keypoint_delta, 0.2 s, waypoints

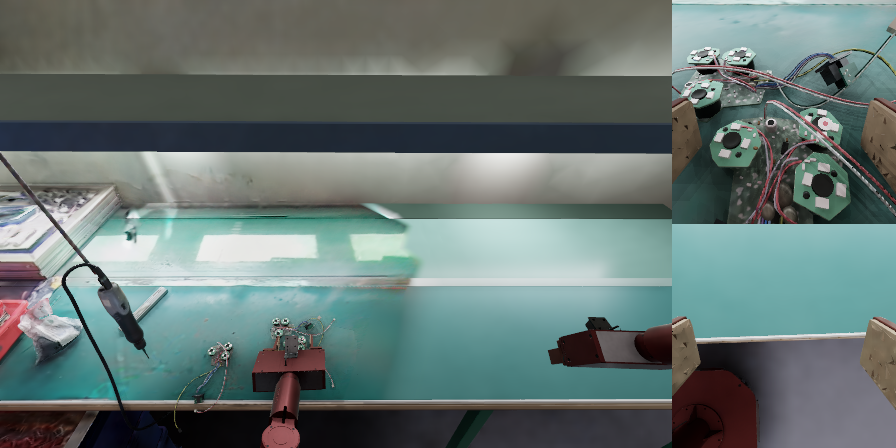R 424 521 296, 1 91 41, 100 0 -3, 74. L -95 690 428, -5 47 88, 100 1 5, 71. Base. Camera 708, 0 61 79, 100 0 0

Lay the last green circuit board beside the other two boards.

R500500500500500500500500500 L501500500495499499504499500 B500500500
